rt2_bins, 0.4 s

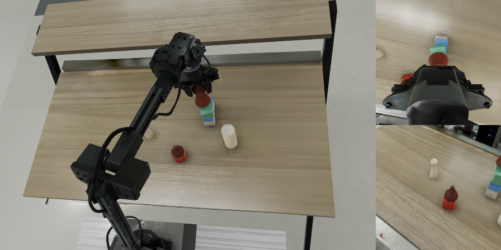R 354 -107 158, -1 1 -100, 22 -98 -2, 31. Camera -2 -249 766, 39 23 -89, 9 -97 -21

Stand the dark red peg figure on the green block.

0 128 128 128 128 128 128 153
